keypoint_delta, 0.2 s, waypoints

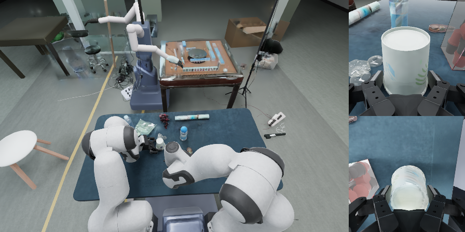R -22 1016 355, 0 100 0, 7 0 -100, 60. L -134 1102 586, 85 47 24, 28 0 -96, 74. Camera 1117, -1 78 63, 100 2 0

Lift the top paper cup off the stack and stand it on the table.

R499524499501499506501500497 L499500501500499499501500499
